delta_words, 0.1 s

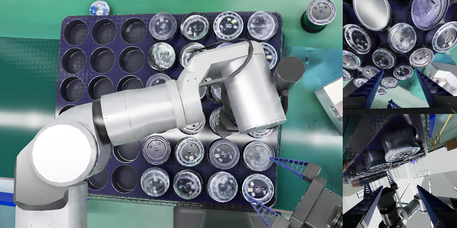R 83 688 -91, -83 32 46, -55 -29 -78, 96. L 56 728 51, 3 100 -3, 76 0 66, 92. Camera 901, -16 98 7, 99 16 0

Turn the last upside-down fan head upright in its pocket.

R right 0 tipaway 0 open 1 L left 31 up 5 away 15 tipaway 0 open 1
